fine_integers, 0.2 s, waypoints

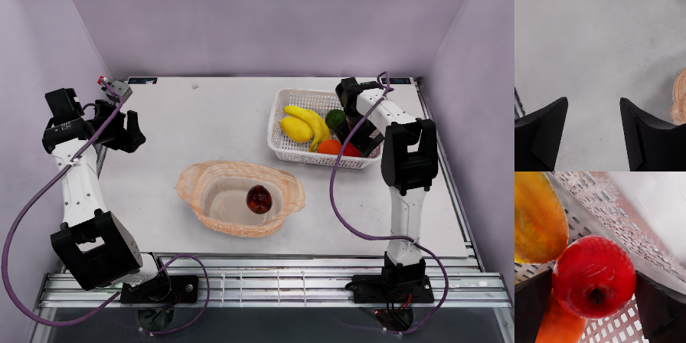R 418 -261 53, 11 -37 -92, -80 -59 14, 83. L 340 369 240, 74 -34 -59, -41 -91 0, 59. Camera -204 30 933, 52 2 -85, 0 -100 -2
41778,-26132,5285,25374,-12460,3896,8258,34032,36916,23995,25786,-5566,13123,5853

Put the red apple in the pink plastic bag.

41619,-26148,5621,25343,-12374,3893,8399,34103,36931,24093,25765,-5602,13198,5888
